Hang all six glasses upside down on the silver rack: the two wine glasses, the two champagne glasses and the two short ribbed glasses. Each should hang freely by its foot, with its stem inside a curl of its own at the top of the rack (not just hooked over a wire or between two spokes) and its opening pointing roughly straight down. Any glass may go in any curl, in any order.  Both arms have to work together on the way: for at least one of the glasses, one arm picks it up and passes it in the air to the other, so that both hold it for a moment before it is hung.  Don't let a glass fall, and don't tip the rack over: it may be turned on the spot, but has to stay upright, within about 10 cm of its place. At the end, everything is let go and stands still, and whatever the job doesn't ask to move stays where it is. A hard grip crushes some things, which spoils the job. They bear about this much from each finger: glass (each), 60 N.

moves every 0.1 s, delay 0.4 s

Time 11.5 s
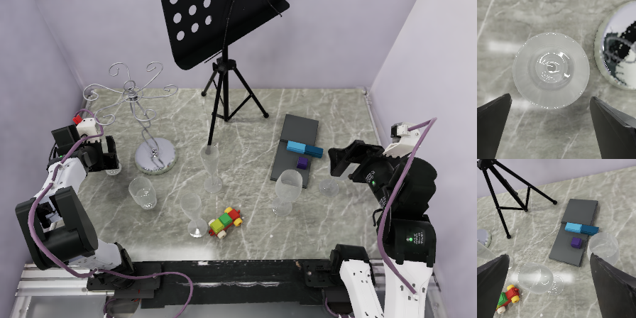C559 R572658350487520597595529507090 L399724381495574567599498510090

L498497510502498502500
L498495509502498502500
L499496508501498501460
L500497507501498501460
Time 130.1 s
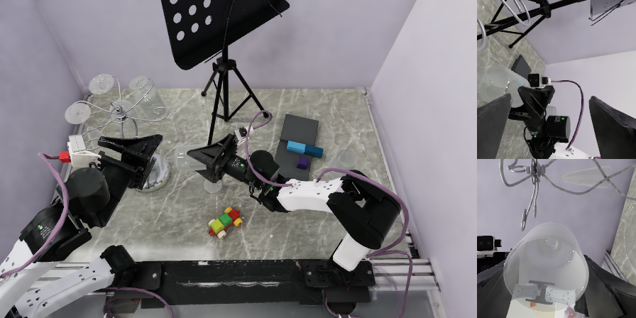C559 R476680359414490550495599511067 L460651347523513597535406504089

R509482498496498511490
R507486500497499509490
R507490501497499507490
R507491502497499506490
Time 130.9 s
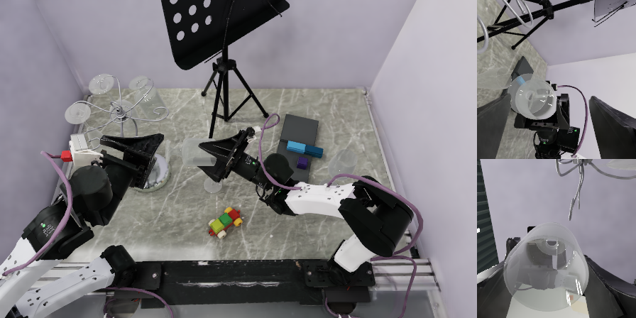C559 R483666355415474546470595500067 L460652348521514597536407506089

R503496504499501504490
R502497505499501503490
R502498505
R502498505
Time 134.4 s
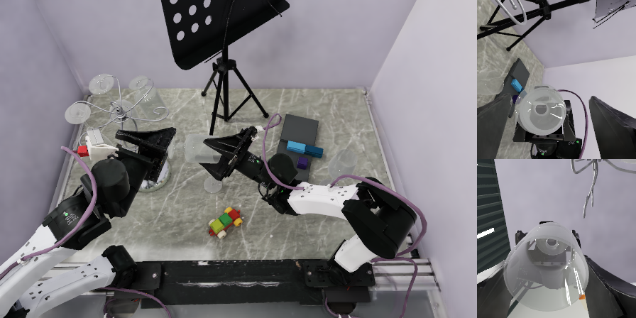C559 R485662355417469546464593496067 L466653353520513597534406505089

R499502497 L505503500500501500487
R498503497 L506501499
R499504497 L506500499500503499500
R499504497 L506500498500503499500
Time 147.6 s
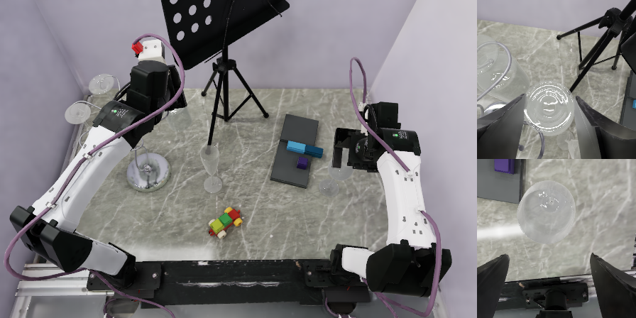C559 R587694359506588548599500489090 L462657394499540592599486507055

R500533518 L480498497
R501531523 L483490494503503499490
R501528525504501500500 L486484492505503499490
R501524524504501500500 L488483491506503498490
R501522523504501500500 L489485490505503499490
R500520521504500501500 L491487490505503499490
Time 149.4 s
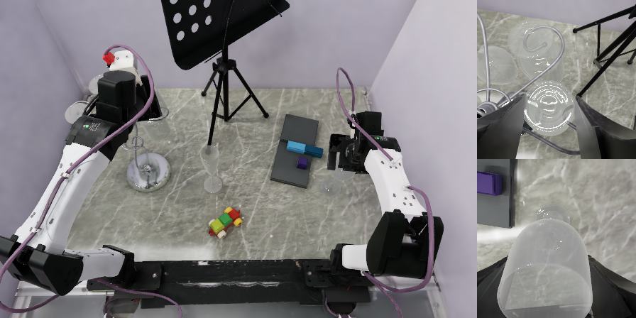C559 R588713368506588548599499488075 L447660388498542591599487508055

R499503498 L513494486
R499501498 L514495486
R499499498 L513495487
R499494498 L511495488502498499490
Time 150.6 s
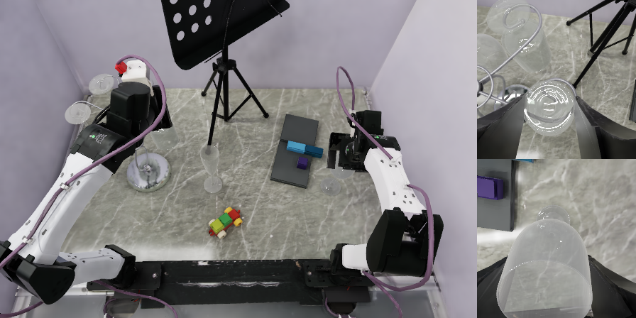C559 R588713370506588548599500488075 L454660381499542591599489506055

R500480501 L500494496
R500483501 L500496498
R500484501
R500484502
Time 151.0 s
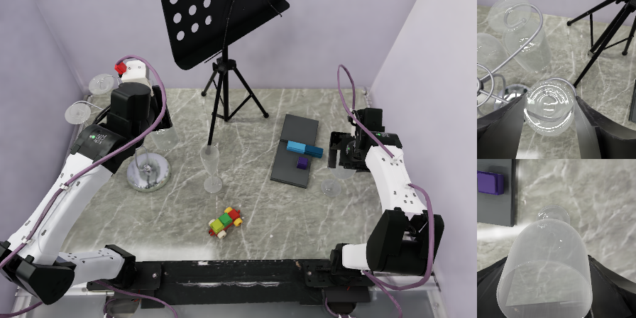C559 R588711369506589546599500488075 L454660380499542591599489507055

R500485503503500500490
R500490501
R500495499
R500498498
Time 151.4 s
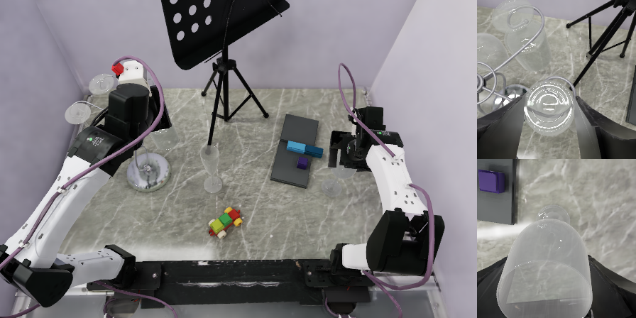C559 R588709369506589546599500488075 L454658379498541591599487508055

R500498499
R500497500
R500497500
hold
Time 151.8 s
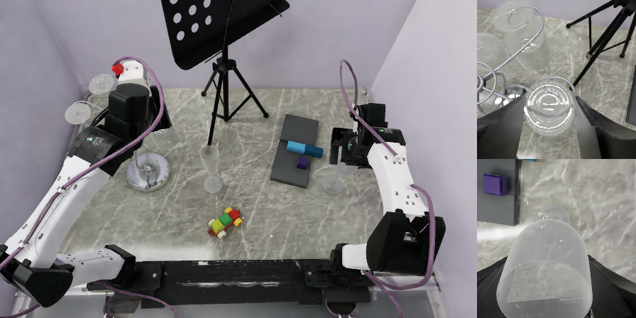C559 R588707369506588547599500488075 L454658379498541591599487508055

hold
hold
hold
hold
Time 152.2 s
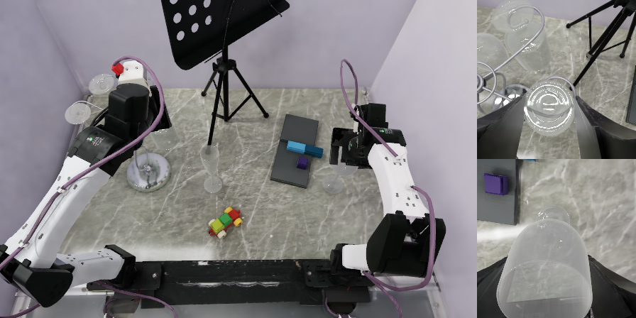C559 R588706369506588548599500488075 L454658379498541591599487508055

L503501500
L506502499501500499490
L509503500
L510503500
L510503503
L510504505
L510503508
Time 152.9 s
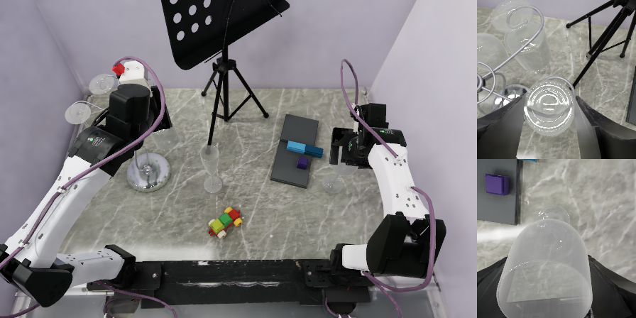C559 R588706369506588548599500488075 L455658379498541591599488507055

L509501509
L507498511
L506497511
L505496512
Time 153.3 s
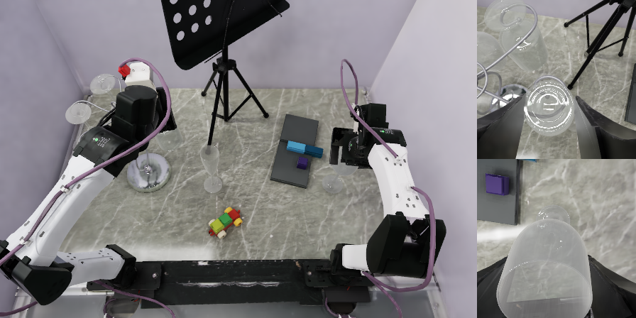C559 R588706369506588548599500488075 L457659379498541591599488507055

L504496512
L502497512500500499490
L500497513499500500490
L499497512498501502490
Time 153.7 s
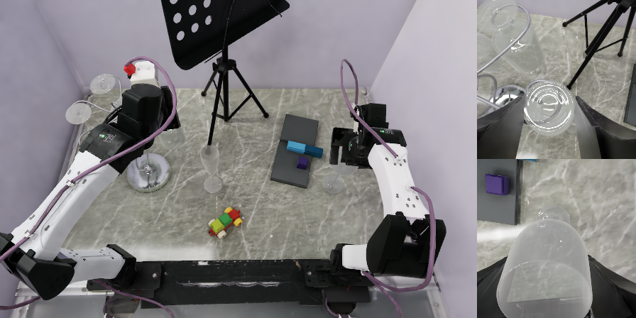C559 R588706369506588548599500488075 L459660381498541591599488507055

L498498511496501504490
L495499509495502506490
L493500507494502508490
L492502504495502507490
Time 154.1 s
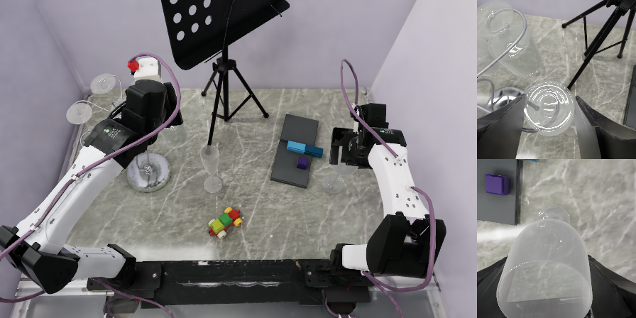C559 R588706369506588548599500488075 L460660384498542591599489508055

L492504502496502505490
L493504501497502503490
L494502501498501502490
L495502500
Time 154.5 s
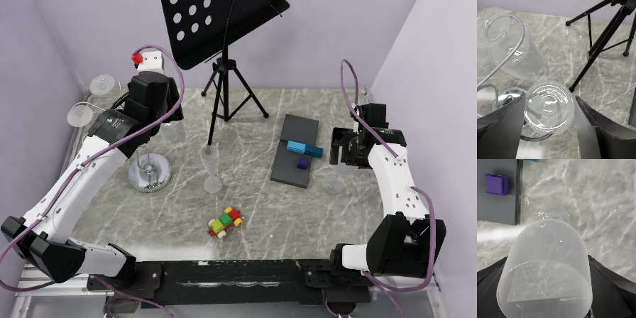C559 R588706369506588548599500488075 L460660386496545589599493508055

L496501500
L496501501
L496501501
L496500501
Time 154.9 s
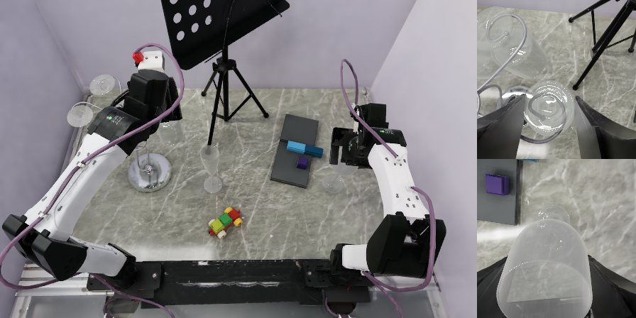C559 R588706369506588548599500488075 L459661387496547588600496507055

L497500500
hold
hold
hold
R499500500502501503490 L500500500500500500516
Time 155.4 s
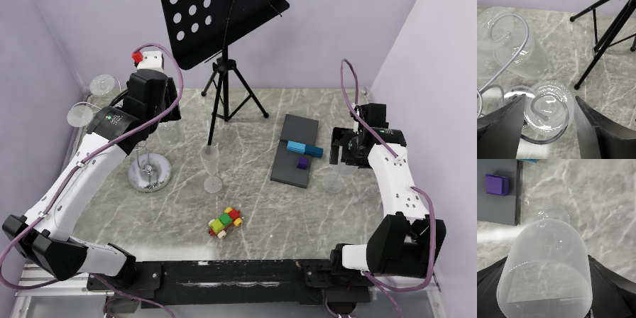C559 R588706369506588548599500488075 L458661387496548588600497507055

R498500501504502507490 L500500500500500500516
R486498503508503513490 L500500500500500500514
R476495506511504518490
R462490510513504520490 L500494497
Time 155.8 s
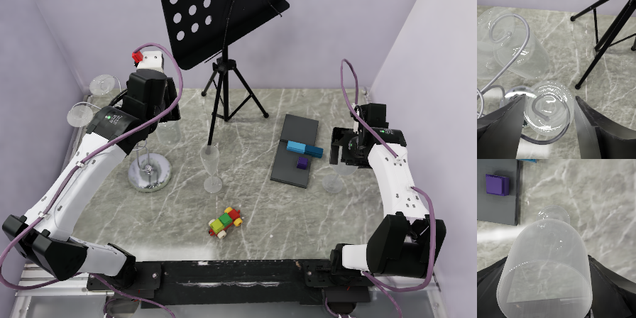C559 R588706369505587548599500489075 L458661387496548588600497506055

R454487514514503521490 L500485495
R454488514513502520490 L500481494
R451488514512502520490 L500482493
R452487514511502520490 L501489492496500500500
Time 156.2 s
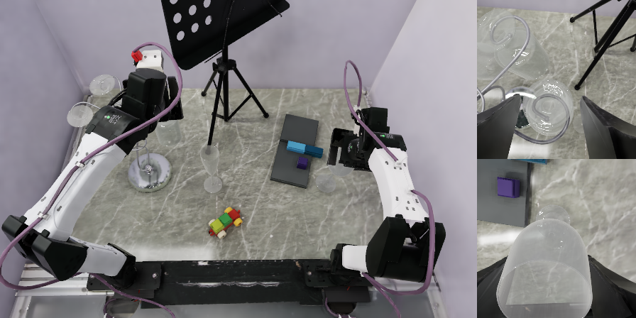C559 R586707369500586551599508486075 L458660387496547588600497506069

R451485516512502520490 L501492492495500500500
R450482516513502520490 L502495490495501495500
R450481515513502521490 L504499487495502490500
R451479514513502521490 L506502486495502486500
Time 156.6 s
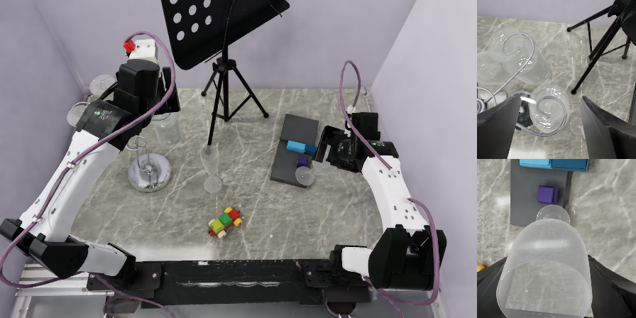C559 R572706372486579560595528486075 L457651386497544590600495506069

R451477515513502522490 L507499481495503482500
R451475515513501522490 L507493475497502479500
R453474514512501522490 L507490473498503478500
R453471514512501523490 L508489468498503477521
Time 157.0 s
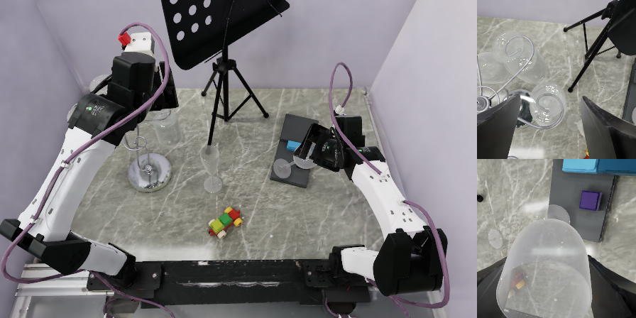C559 R558705375474571566589544488075 L458647384500545589600491504069

R453469514512500524490 L509493467497503476521
R457471513511500522490 L510500470495503478516
R456471513510499523490 L510505469493503478500
R455471513509499524490 L509507468492503477500
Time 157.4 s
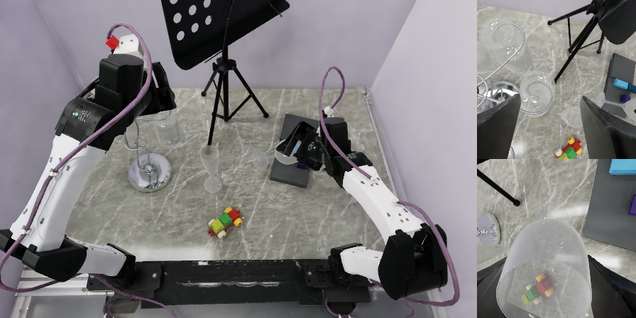C559 R544702378463560571580560492075 L459644379510546589597475502071

R462474511508499522490 L508509472492503480500
R461470509508498524490 L507508468492504477500
R461465507508497527490 L506506464492505475500
R462461502508495530490 L505511461492506472500
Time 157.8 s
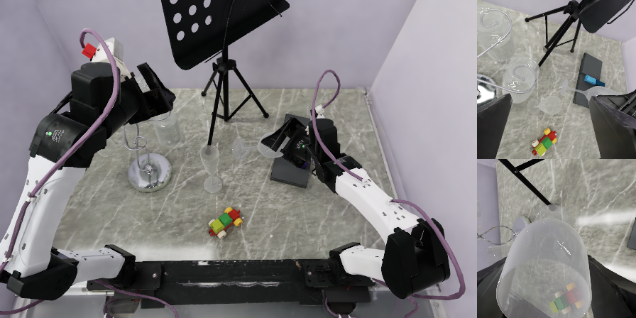C559 R533697379453548574569572497075 L460639371520541589591458499089

R464460496507493532490 L506511458493507470500
R473460487506492533490 L508512464495507469500
R479459481505491533490 L511509471497508469500
R484460471504489534490 L513505484498507473500
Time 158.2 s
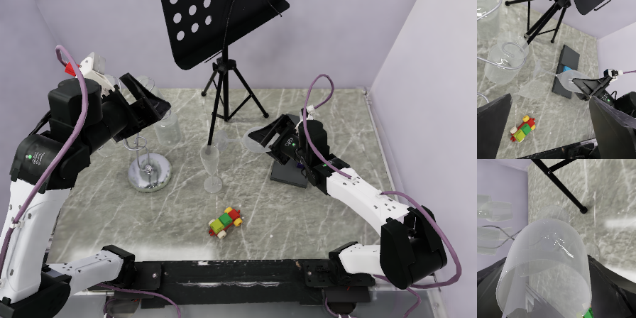C559 R522693381445535575554584501075 L460638362530539587581441499089

R488459464504488534490 L514502492498507476500
R490457457504488534490 L514501500498507483500
R492452452505488534490 L511502503498506489500
R495451462507491528490 L509501503499504493500
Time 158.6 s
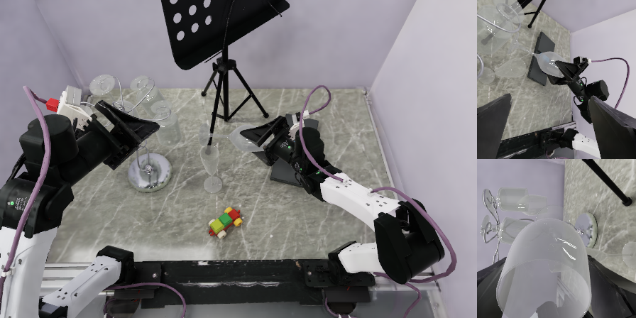C559 R514687378433517572528596504075 L457641347542530586560420499089

R495448463507493527490 L507502502499503495500
R494450463506494527490 L506504503498502496500
R495458465504495524490 L505506503498502497500
R493458469503497523490 L505506503498502498500
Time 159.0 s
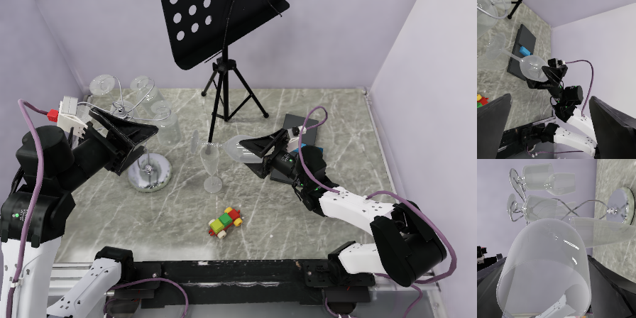C559 R510685367424501565502600501075 L459640346549524584548412497089

R495458478503499522490 L503503502
R495458481503501521490 L502501501
R497462483503501519490
R501471491502502515490
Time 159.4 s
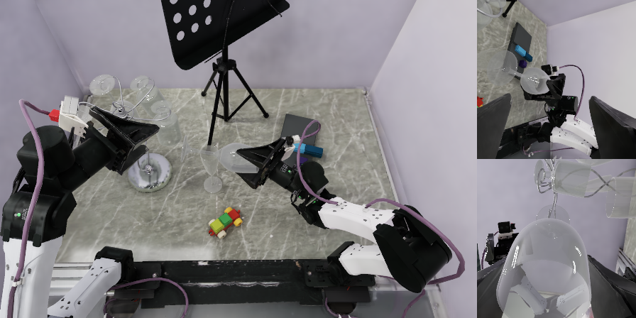C559 R506677356419486558484599501075 L460640346550523583546411497089

R501476496501503512490
R501479498501503510490
R498481497501502509490
R497481497501502509490
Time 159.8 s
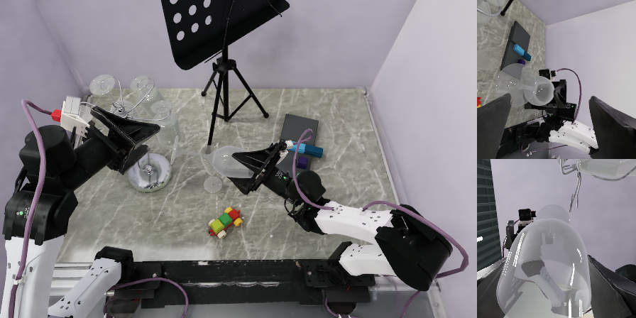C559 R502669349420474554470595500075 L460640347551523583545410497089

R497480498502502509490
R497478498502502510490
R497475498502502510490
R499475499503502510490
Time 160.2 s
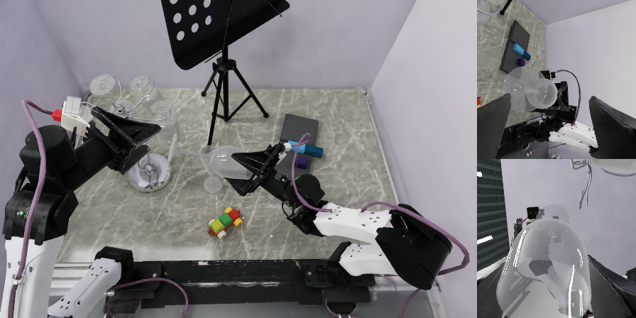C559 R501667347422471555465594499075 L461640346551523583544410497089

R501475500503502509490
R503477502503502508490
R503479502503502507490
R502480501503502507490
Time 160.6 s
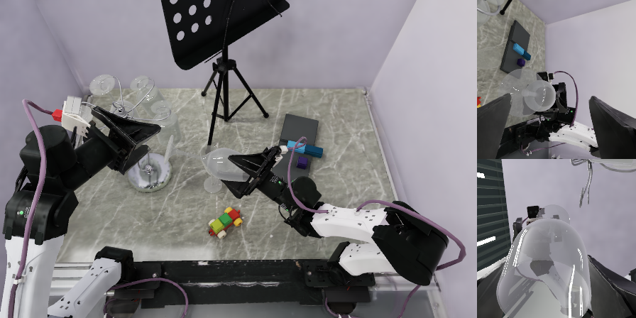C559 R499667346422470555463593498075 L461641347551523583545410497089

R502480501503502507490
R502482501503501506490
R502488500502501504490
R501495500
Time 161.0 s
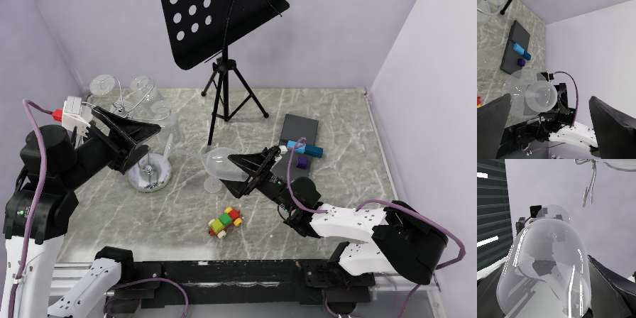C559 R499666346423469555462592498075 L461641347551523583545411497089

hold
hold
R499502500
R499502499
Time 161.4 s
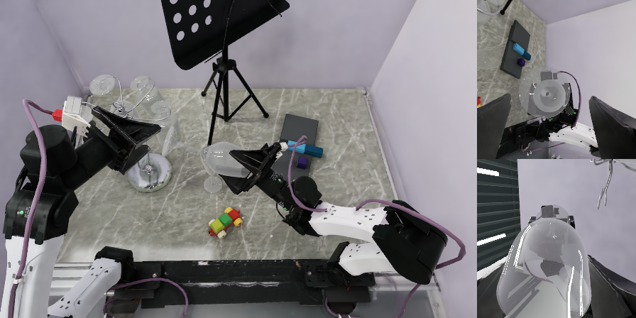C559 R499661346425463555456590502075 L461641347551523583545411497089

R499502500
R499502500
hold
R499502500
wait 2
R500502500 L505504503
L511507506500499499500
L515509509
L513505512502497498500
L508497514504495497500
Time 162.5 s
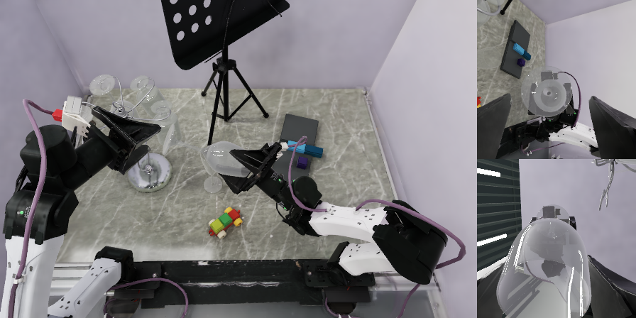C559 R499660346426462555456590502075 L461641347551523583545411497089

L503492512505494497500
L503491511505495497500
L503491509505496497500
L505493509504497497500
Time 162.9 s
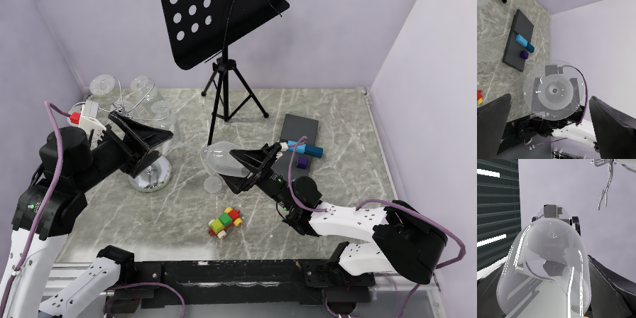C559 R499661346426463556456590501075 L466647347554527580546411499089

L506494509504497497500
L507494509503498497500
L504493508504498497500
L502491506504498497500
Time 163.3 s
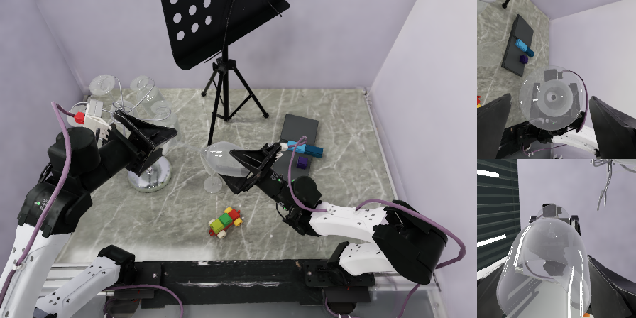C559 R499661346426463556457590501075 L468647349552526581546411499089

L500490505504498497500
L500490503504498497500
L500490503503499497500
L500490502503499497464
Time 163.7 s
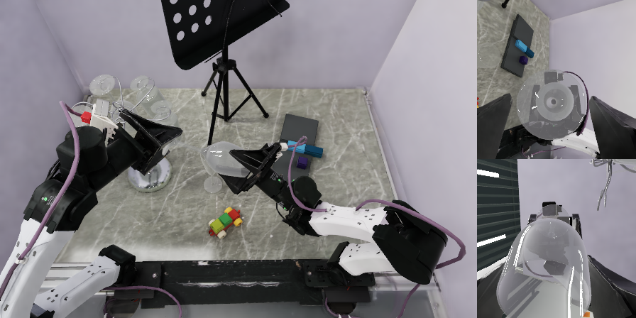C559 R499661346426463556457590501075 L470648350551526582546411499089

L500491502503499497464
L499493501502499498473
L499494501502499498486
L499494501502499498486
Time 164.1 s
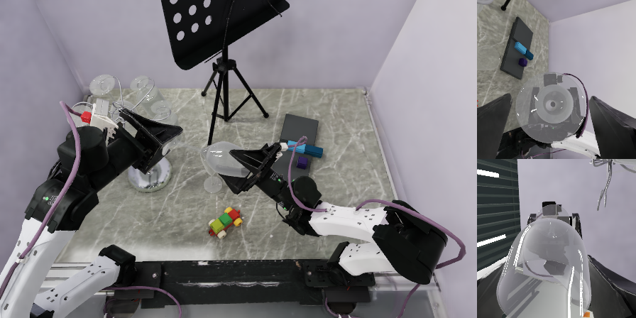C559 R499661346426463556457590501075 L470648351551525582545411499085

L499494501502499498486
L499494501
L500495501
L500495501
L500495502
L500496502
L500496502
L500495501
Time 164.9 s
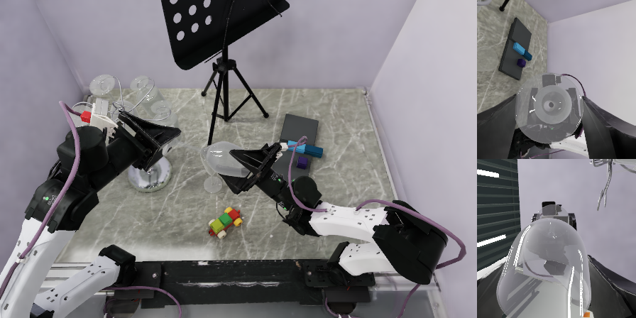C559 R499661346426463556457590501075 L470647351551524583545411499069

L499496501
L499496501
L499496501
L500496501
L500497501
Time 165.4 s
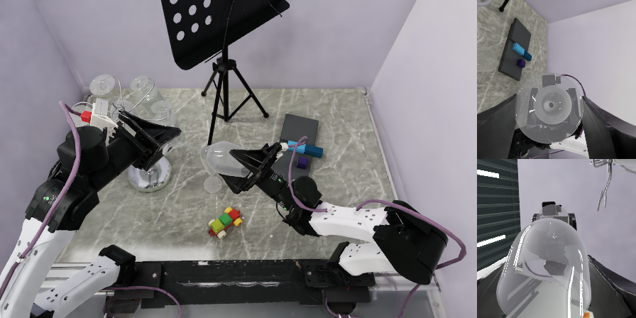C559 R499661347426463556457590502075 L470647351551524583545411498069

L500497500
L500497500
L500498500
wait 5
R499501499500499500516
R499503499500499500516
R499505499500499500515
R498513502 L501506497499503504490
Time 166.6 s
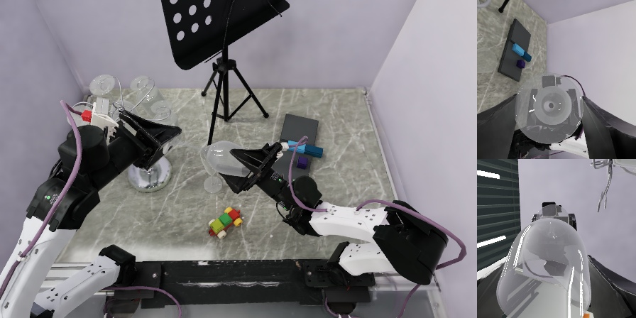C559 R500661347426463556456590502075 L470647352551524583545411498069

R506521503498501496500 L501510495498504506490
R515527504497501495500 L502512495497504506490
R525532505497502495500 L501511495497503506490
R533530505497502496500 L501509495498503505490
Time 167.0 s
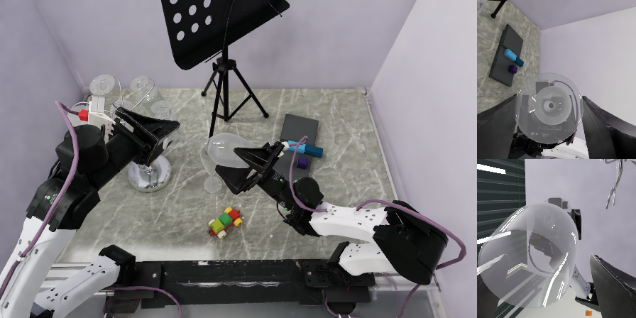C559 R501658345427459554453588503090 L470644353549519585540408498069

R534525503498501497500 L496504496498501508490
R531521501499500497500 L490499497499500510490
R513512501502500490500 L481495497500497516490
R496507503503500484500 L474492496501495520490
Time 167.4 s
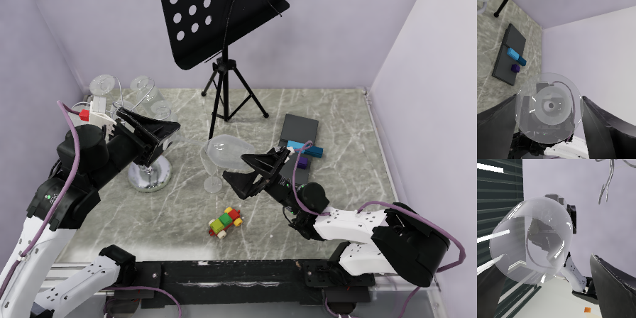C559 R506664344426460554454589502090 L470646353549521584542409498069

R481506507504500477500 L470499494500494525490
R474511516504502471500 L467507493499493528490
R469522523502504465500 L464515492497492531490
R469531525501505462500 L462518491497492532490
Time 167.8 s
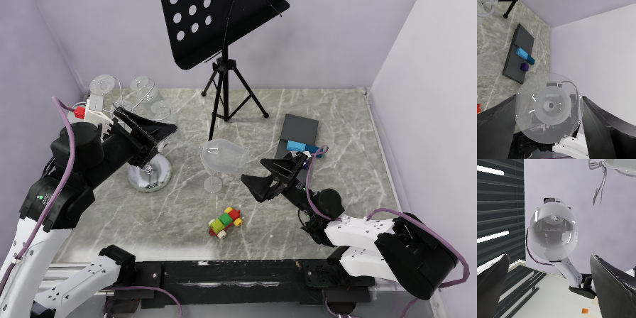C559 R516668344426461554456589504090 L467644351548525584550413498069

R471535526501505462500 L460517491497492533490
R473536526502505462500 L459518491497493533490
R474536525502504462500 L458517491496493533490
R475537524502504461500 L457517492496494533490
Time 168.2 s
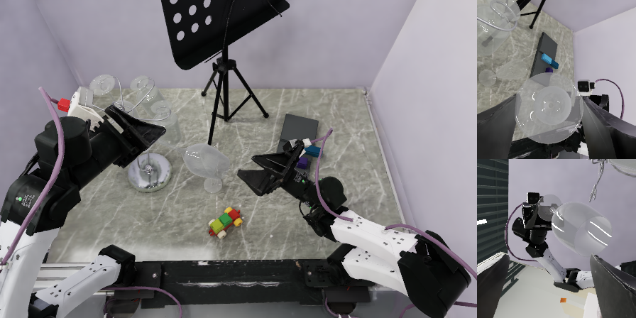C559 R511662344420468550470595513090 L460643349538533586568427498069

R477538524502504461500 L456515493495494533490
R480539524502503461500 L456515495494494533490
R483539525502503461500 L456513497492495533490
R486539525502504461500 L456513499491496533490
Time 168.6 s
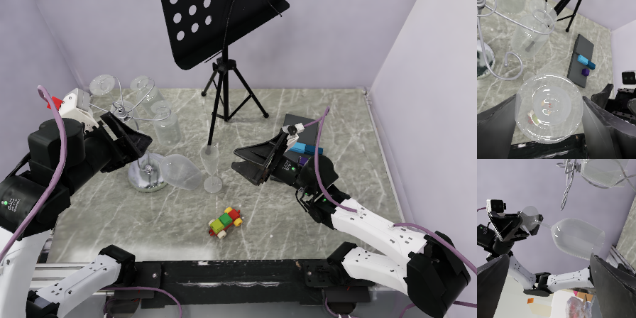C559 R504664350415487551497598520090 L450646346524543587586448502069

R489538524503503461500 L457512503489496532490
R492537523503502461500 L459512505488497531490
R496537523504501460500 L465509506488498526490
R499537523504501460500 L470508506489498523490
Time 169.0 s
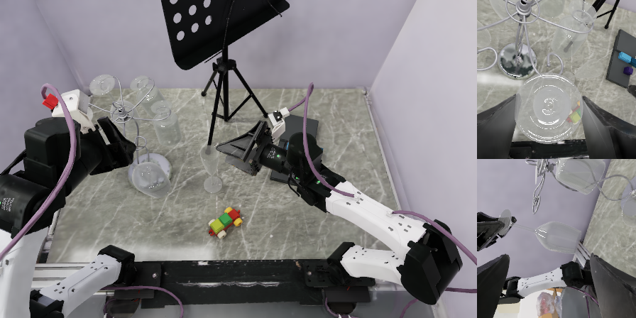C559 R497666355414507551523594525090 L440649346508550586596474507069

R503539521504499460500 L478505502492499516490
R506539519503498460500 L485502498495499511490
R510540518503496460500 L489501496497499507490
R512539516503495461500 L491499493499498505490
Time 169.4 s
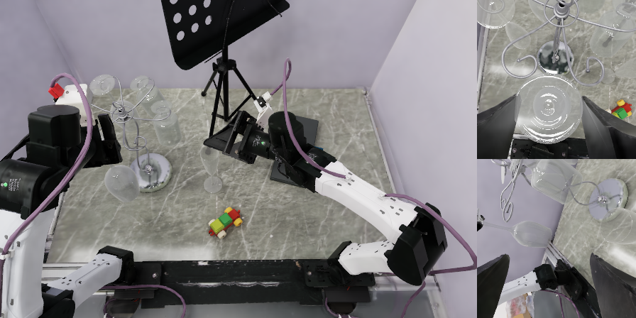C559 R493668361418524552543585530090 L431651348494557582599496510069

R515539513503494461500 L492499494499498504490
R517539510503493461500 L492499494499497504490
R519540507504492461500 L493499494499498504490
R520540504504490461500 L494499496500498503490
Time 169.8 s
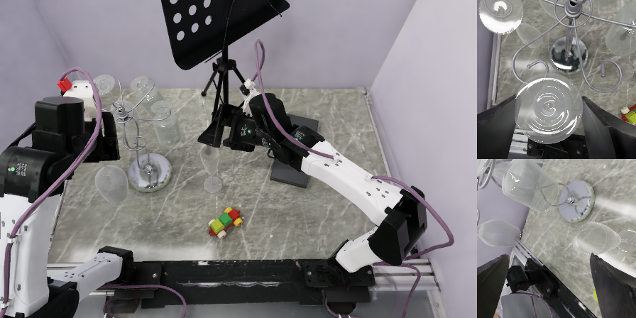C559 R490672368427544552566566536090 L428653351488562578599508509069

R521542499504489462500 L496500498
R521541496505488463500
R518539489505488466500
R515535486504489470500 L501502501
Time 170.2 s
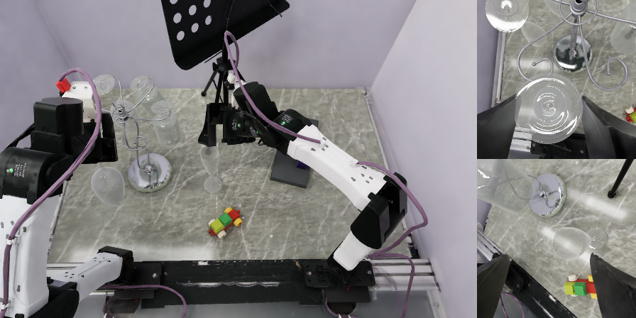C559 R491677372437559550578545544090 L426653350486562577599510510069

R512529487504490474500 L501502501
R512522492503493479500 L501502501
R512519494502495482500 L501502501
R511517495502497484500 L501502501
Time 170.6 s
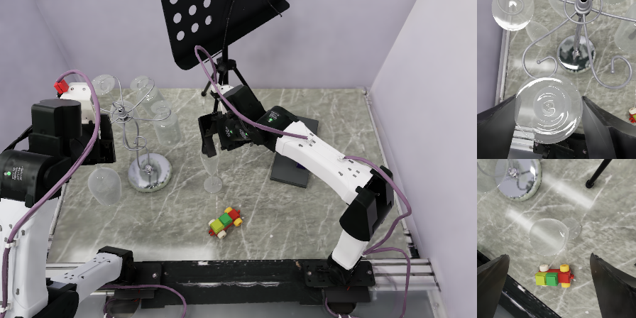C559 R492685371447571547580523555090 L425653349484561578599512511069

R509516494501497485500 L501502501
R507516493501497486500 L501502501
R507517492500497486500 L501502501
R508517494501498486500 L501502501
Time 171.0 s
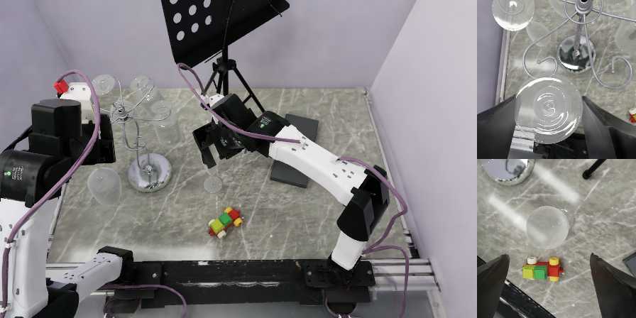C559 R492689368452574546578512562090 L425653349484561578599512511069

R509516496500498487500 L501502501
R511515498500499487500 L501502501
R512515500499500488500
R513514500499500488500
